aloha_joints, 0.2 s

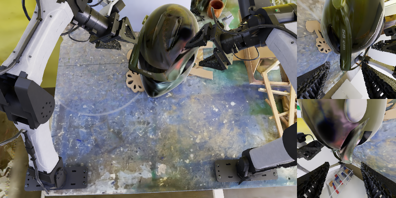R joints 8 91 86 -68 -46 40, 308 -139 239, 10 74 -67, -38 -59 -71, 75. L joints -20 117 120 -81 41 -11, 359 62 232, -8 -66 -74, -21 -72 66, 75. Camera -57 13 830, 37 -2 -93, -4 -100 0
[-0.347, 2.039, 2.103, -1.417, 0.714, -0.192, 0.79, 0.146, 1.587, 1.507, -1.194, -0.795, 0.702, 0.80]

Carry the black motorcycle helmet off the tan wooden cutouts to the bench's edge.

[-0.376, 2.023, 2.023, -1.332, 0.698, -0.228, 0.79, 0.199, 1.574, 1.436, -1.085, -0.768, 0.780, 0.78]
